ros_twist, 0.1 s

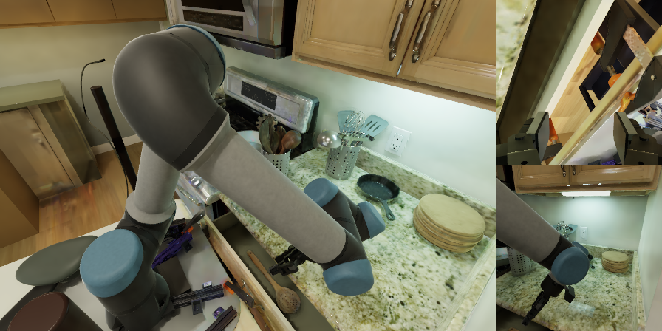R 350 -143 49, -53 43 -74, -84 -41 36, 45. Camera 72 -381 664, 47 65 -59, 81 -59 0

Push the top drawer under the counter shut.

twist: {linear: {x: -0.030, y: -0.028, z: 0.036}, angular: {x: -0.03, y: -0.39, z: 0.58}}
gripper: {position: 0.038}
